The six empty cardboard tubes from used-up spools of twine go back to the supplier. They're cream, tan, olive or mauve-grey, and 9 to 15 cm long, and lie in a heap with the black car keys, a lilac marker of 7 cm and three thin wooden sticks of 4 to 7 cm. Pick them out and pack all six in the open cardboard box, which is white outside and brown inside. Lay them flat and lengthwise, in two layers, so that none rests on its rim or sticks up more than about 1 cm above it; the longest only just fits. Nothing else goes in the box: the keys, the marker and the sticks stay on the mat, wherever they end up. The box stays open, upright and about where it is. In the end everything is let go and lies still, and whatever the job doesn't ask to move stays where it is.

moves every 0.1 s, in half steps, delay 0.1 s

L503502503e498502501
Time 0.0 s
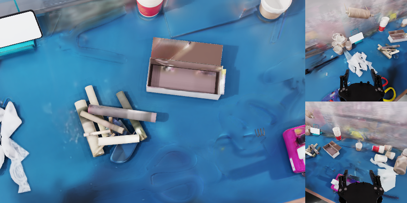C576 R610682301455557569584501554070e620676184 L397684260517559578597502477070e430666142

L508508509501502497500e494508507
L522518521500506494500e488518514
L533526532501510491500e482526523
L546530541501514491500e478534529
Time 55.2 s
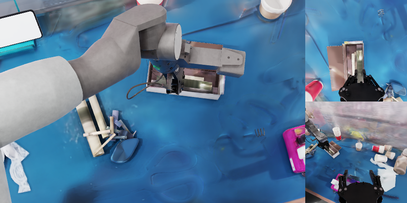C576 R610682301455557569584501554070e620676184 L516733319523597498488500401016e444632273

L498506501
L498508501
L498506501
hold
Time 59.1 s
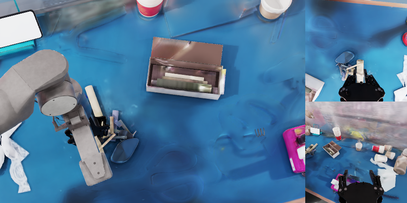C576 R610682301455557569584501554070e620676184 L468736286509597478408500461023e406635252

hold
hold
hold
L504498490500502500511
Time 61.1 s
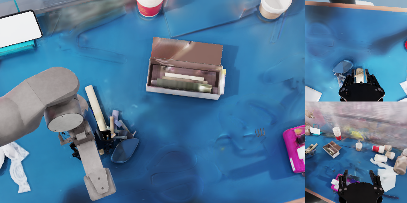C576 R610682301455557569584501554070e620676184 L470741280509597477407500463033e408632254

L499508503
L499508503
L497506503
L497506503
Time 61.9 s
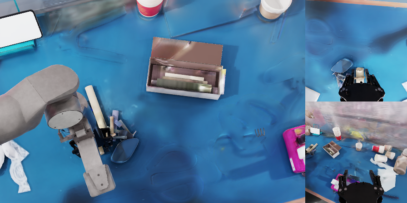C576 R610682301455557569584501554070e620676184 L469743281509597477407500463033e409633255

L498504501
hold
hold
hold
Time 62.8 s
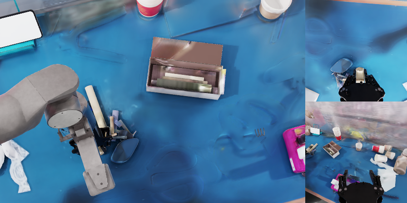C576 R610682301455557569584501554070e620676184 L469744282509597477407500463023e409634255

hold
hold
L490496496500500500506
L479492491
L472490490
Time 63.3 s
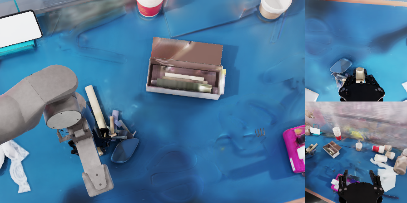C576 R610682301455557569584501554070e620676184 L467744281509597477407500463023e408633254

L472488490
L479490491
L490484496
L497474499
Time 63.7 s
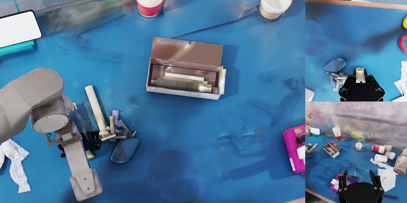C576 R610682301455557569584501554070e620676184 L463742279509597477407500463023e405632251

L501468502
L502468504
L502472504
L501472502
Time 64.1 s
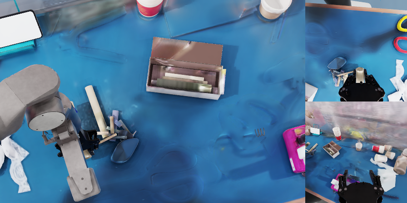C576 R610682301455557569584501554070e620676184 L463736279508597477407499463023e404629249

L501470502
L501468502
L502468504
L502472504
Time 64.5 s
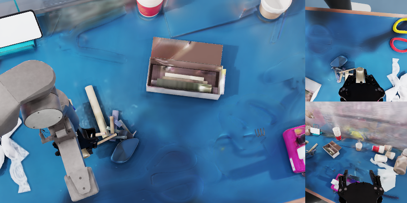C576 R610682301455557569584501554070e620676184 L463730279509597477407499463023e403626247

L501484502
L501494502e502488499
Le503490501
hold
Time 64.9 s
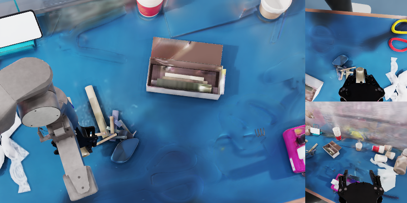C576 R610682301455557569584501554070e620676184 L463728279509597477407500463023e403625247

hold
hold
L501500508503498501500e502500504
L509502531505494502500e510504513
L520504563511486506500e523510529
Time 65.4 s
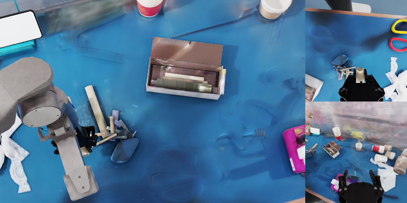C576 R610682301455557569584501554070e620676184 L463728280508597478408500462023e404625248

L534506590514480507500e536516544
L551504606518476506500e547522554
L570502618519468505500e557530558
L587500619519464503500e568540563
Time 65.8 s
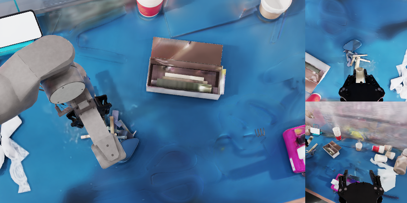C576 R610682301455557569584501554070e620676184 L471729299506599490415500447023e412628256

L607498615516460497500e578548561
L621496601512456493500e584552556
L631496584507452491500e590556549
L636498564501452487500e593558541
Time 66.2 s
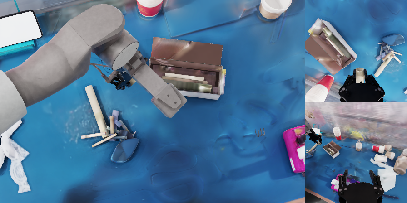C576 R610682301455557569584501554070e620676184 L492728322508600503435508424023e427637267

L635500541495452483500e591558531
L624504521490452482500e587556520
L614506504485456485500e582550513
L598508491481460486500e574544506
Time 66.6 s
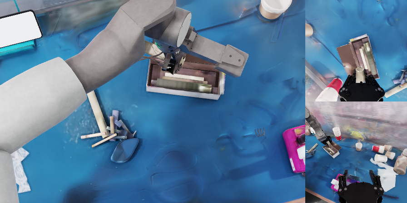C576 R610682301455557569584501554070e620676184 L517728330517599504466510407023e444648273

L581508485482466488500e561536500
L558506484485476491500e545526498
L536504487491486495500e528516499
L516502496497494497500e513506499
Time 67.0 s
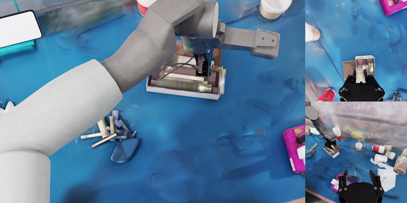C576 R610682301455557569584501554070e620676184 L531729327523597498486501401023e455654274

L504502498
hold
hold
hold
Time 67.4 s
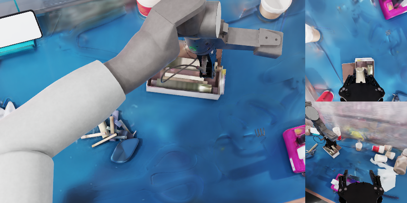C576 R610682301455557569584501554070e620676184 L533730327524597497488500401023e456655274

hold
L500504500
L500506500
L500508500
L498508501e503486503
L497508499e503484503
L493506505
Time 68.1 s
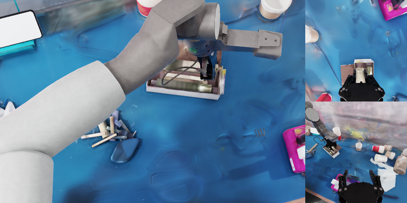C576 R610682301455557569584501554070e620676184 L533731327525597497488500401023e456654274

L498506501
L500506500
L500508500
L500508500e505490502
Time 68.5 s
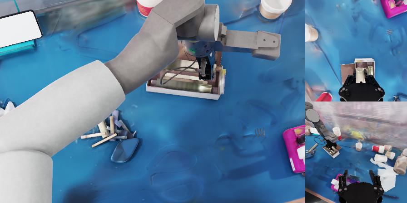C576 R610682301455557569584501554070e620676184 L532732327524597497488500401023e456653274

L500508500e508488503
L497506503
L499506503
hold
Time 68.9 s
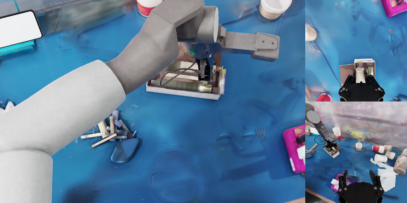C576 R610682301455557569584501554070e620676184 L532734327524597497488500401023e457652274

hold
hold
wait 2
L501500502500502500514
L500500500500502500508
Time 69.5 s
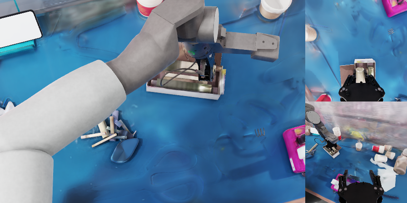C576 R610682301455557569584501554070e620676184 L533734327524597497488500401025e457652274

hold
hold
hold
hold
